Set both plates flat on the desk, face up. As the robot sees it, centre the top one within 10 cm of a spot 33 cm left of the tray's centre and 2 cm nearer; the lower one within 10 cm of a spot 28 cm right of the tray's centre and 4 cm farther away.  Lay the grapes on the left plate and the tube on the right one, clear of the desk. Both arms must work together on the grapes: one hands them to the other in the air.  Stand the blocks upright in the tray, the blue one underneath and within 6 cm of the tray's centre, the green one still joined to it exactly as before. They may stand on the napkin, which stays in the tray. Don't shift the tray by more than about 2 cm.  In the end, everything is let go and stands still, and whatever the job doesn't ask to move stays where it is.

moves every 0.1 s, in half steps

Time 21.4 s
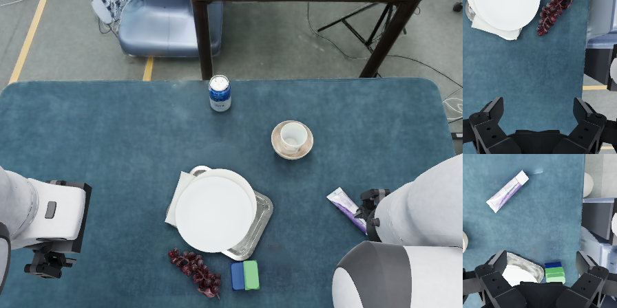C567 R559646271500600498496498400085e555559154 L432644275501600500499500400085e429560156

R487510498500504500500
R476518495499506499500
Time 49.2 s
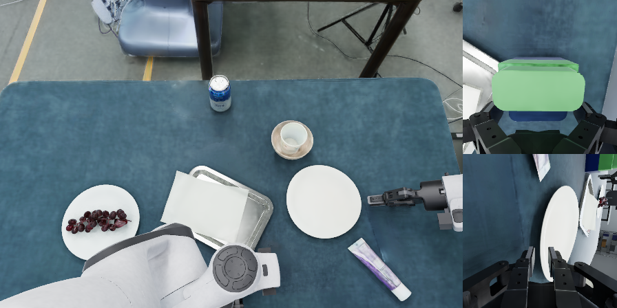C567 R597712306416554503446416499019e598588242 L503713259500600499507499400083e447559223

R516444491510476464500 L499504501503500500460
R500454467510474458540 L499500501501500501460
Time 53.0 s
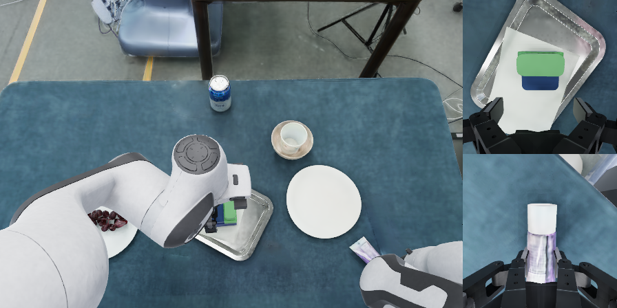C567 R599713260499600500421499438027e568555210 L487691299500600501507501400085e439556219

R487430512500500500473 L449424477
R468444543500500500473 L454450480
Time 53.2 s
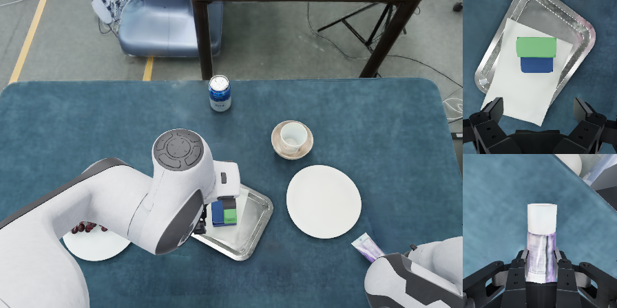C567 R597706262499600500421500438027e564553204 L482683296500600501507501400085e440553209

R453466565 L468468486
R437494594 L489492494
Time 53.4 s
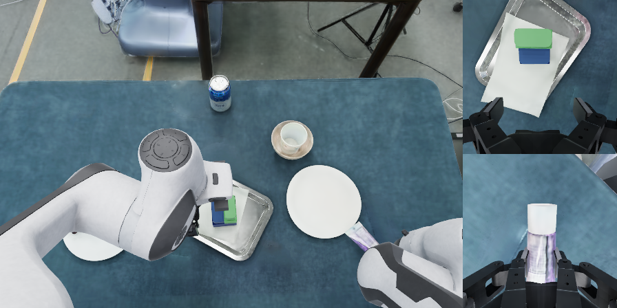C567 R591703270500600500422500438027e562553203 L479680295500600500507500400085e440553204

R433502602 L496500498
R433504605
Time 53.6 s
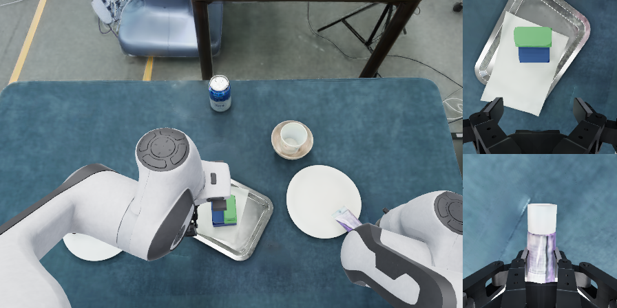C567 R584704281499600500422499438027e562554210 L479680295500600500507500400085e440553204

R433502605
R438500598
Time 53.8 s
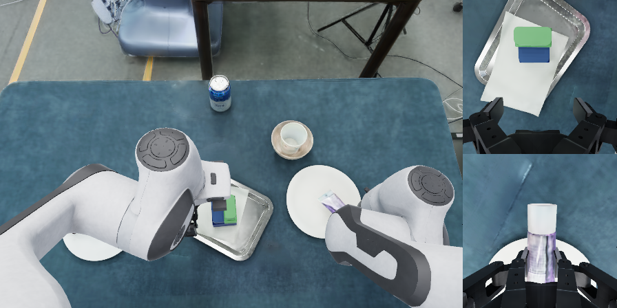C567 R576704292499600500422499438027e562556216 L479680295500600500507500400085e440553204

R442500594
R462500565
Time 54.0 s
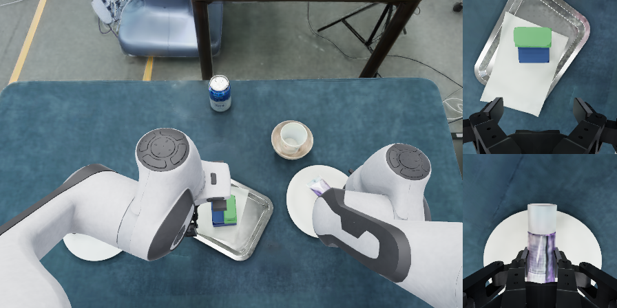C567 R570704301499600500421499438027e561558221 L479681295500600500507500400085e440553204

R477500543
R494498514
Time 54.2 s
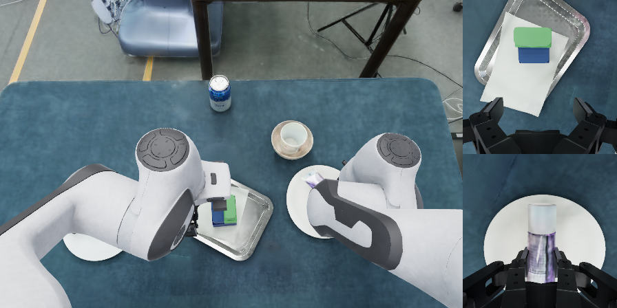C567 R569704304499600500421499438027e561559224 L479681295500600500507500400085e440553204

R498498504
hold
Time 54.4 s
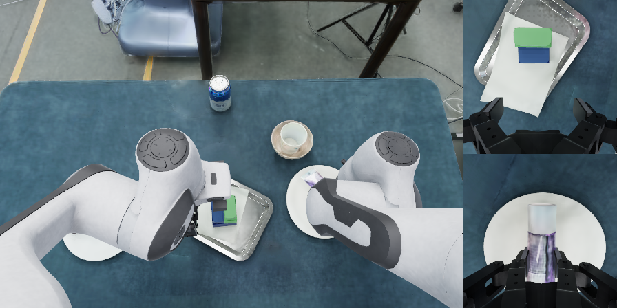C567 R568704305499600500421499438027e561559224 L479681295500600500507500400085e440553204

hold
hold
R499506499
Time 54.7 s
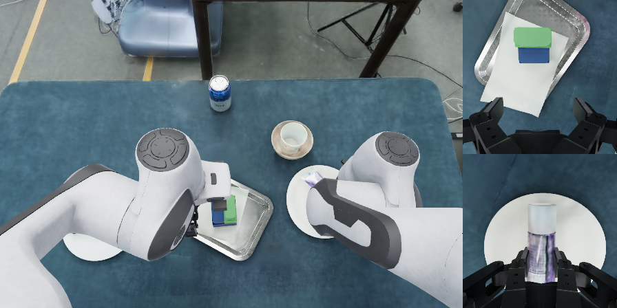C567 R569704305499600499421499438027e561559224 L479681295500600500507500400085e440553204

R496516501
R491534502
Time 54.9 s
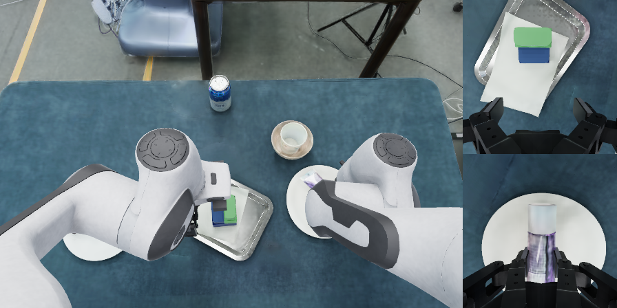C567 R568706304499600499421499438027e561560225 L479681295500600500507500400085e440553204

R488546505
R491542505
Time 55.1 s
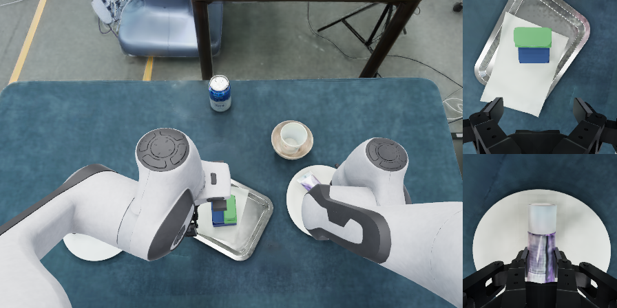C567 R567711304499600499421499438027e562562229 L479681295500600500507500400085e440553204

R497534506
R501520504501500499535
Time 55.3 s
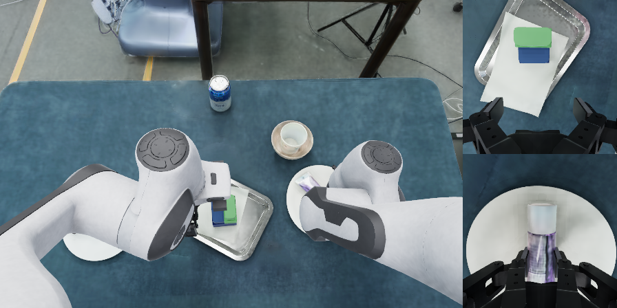C567 R566714305499600499421499438027e562564232 L479681295500600500507500400085e440553204

R500514503501500499535
R499496501500500500535
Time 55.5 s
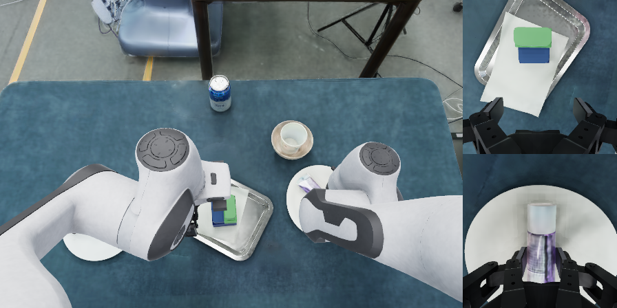C567 R566715305500600500421500438041e562564232 L479681295500600500507500400085e440553204

R499484501500500500526
R500452500500500500516
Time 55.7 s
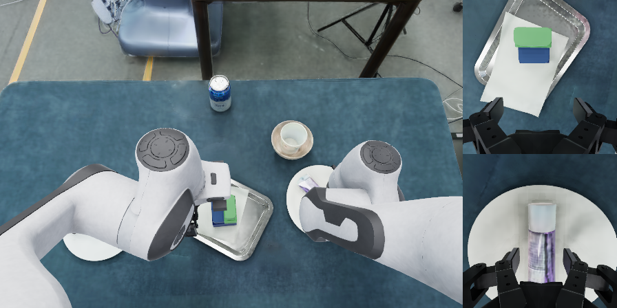C567 R567713305500600500421500438058e562563230 L479681295500600500507500400085e440553204

R499426499500500500507
R499404496
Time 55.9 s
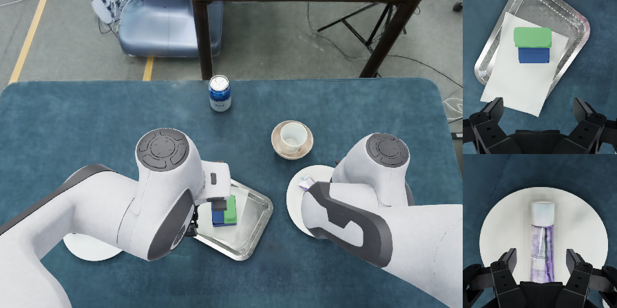C567 R567704306500600500421500438062e560559224 L479681295500600500507500400085e440553204

R499402496
R499432496
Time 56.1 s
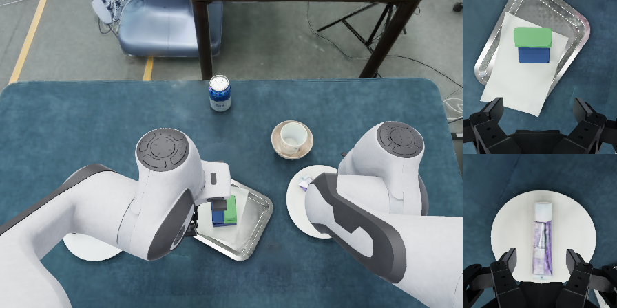C567 R567694305500600500421501438062e559556216 L479681295500600500507500400085e440553204

R499460499
R500490500
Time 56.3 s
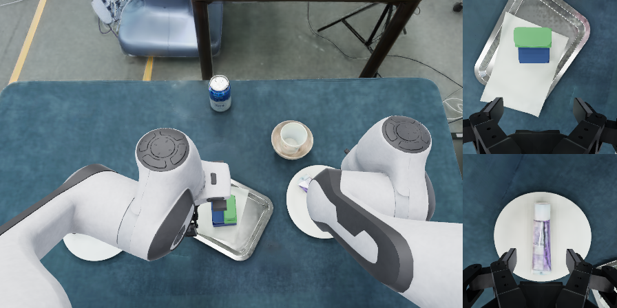C567 R567690305500600500421500438062e558555213 L479681295500600500507500400085e440553204

hold
hold
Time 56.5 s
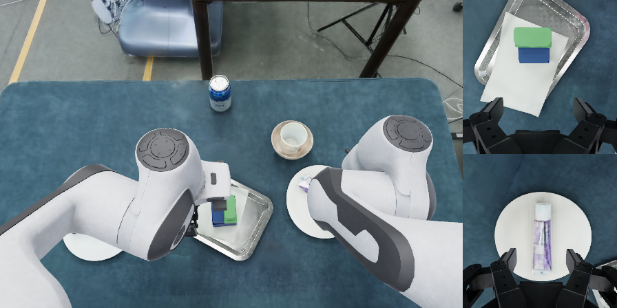C567 R567690305500600500421500438062e558555213 L479681295500600500507500400085e440553204

hold
hold
hold
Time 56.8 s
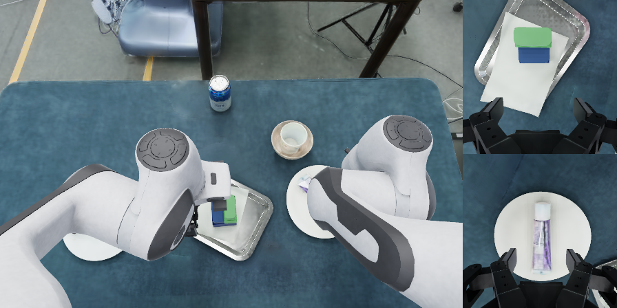C567 R567690305500600500421500438062e558555213 L479681295500600500507500400085e440553204

hold
hold
